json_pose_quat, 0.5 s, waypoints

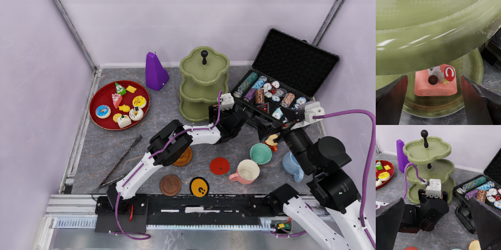R 200 -214 378, 93 37 4, 37 -93 -4, 87. L 434 -94 52, 95 23 -22, 24 -97 0, 69. Camera -163 5 954, 49 4 -87, 2 -100 -3
{"right": {"position": [0.200, -0.214, 0.378], "rotation": [0.152, -0.681, -0.117, -0.706], "gripper": 0.087}, "left": {"position": [0.434, -0.094, 0.052], "rotation": [0.076, -0.774, -0.093, -0.622], "gripper": 0.069}}

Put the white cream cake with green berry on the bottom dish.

{"left": {"position": [0.401, -0.097, 0.072], "rotation": [0.073, -0.773, -0.094, -0.624]}}
